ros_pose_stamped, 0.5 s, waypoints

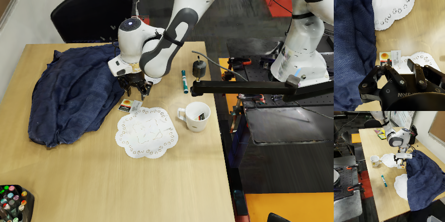R 620 41 62, 3 -2 -100, -93 38 -3, 56. Camera 543 844 951, -4 -63 -78, -100 6 0
pose: {position: {x: 0.6197, y: 0.0411, z: 0.0625}, orientation: {x: -0.558, y: 0.830, z: -0.017, w: 0.006}}
gripper: {position: 0.0561}

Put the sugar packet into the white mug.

pose: {position: {x: 0.6203, y: 0.0417, z: 0.0566}, orientation: {x: -0.566, y: 0.824, z: -0.023, w: 0.014}}
